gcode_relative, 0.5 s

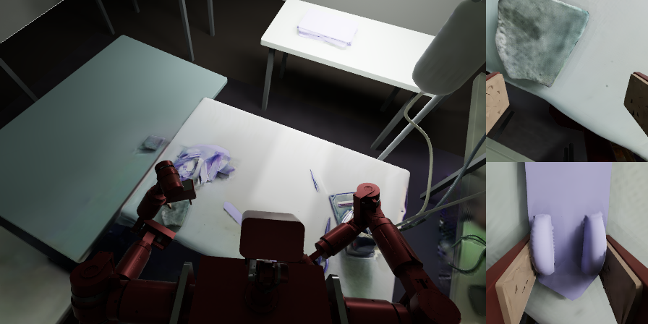R 164 -117 13, 0 1 -100, 59 -81 -1, 35. L 356 305 141, -2 1 -100, 30 -95 -1, 74. Camera -9 51 1142, 50 2 -87, 7 -100 2

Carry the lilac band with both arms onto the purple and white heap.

T1 G91 G1 X0.0 Y0.0 Z0.0 A0.0 B0.0 C0.0 S0.0
T2 G91 G1 X31.7 Y-153.4 Z-66.7 A0.2 B0.6 C22.7 S74.0
